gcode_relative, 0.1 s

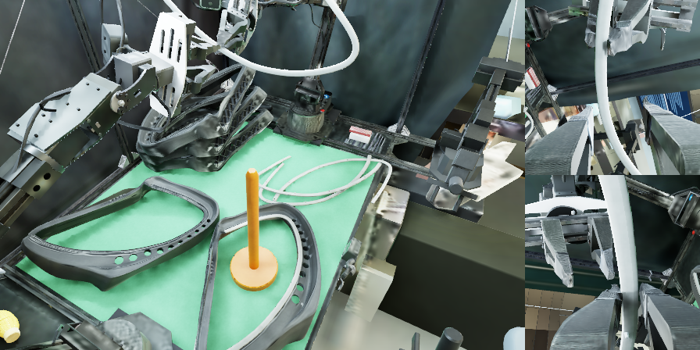R 27 4 476, 2 99 -17, 33 -16 -93, 11. L -5 78 489, 3 -99 -16, -24 -16 96, 32. Camera -335 523 723, 34 -65 -68, -89 -47 1

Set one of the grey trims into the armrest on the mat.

T1 G91 G1 X0.4 Y0.2 Z1.2 A0.0 B0.0 C0.0 S0.0
T2 G91 G1 X0.0 Y-1.7 Z-0.2 A-0.2 B-0.1 C-0.1 S31.5
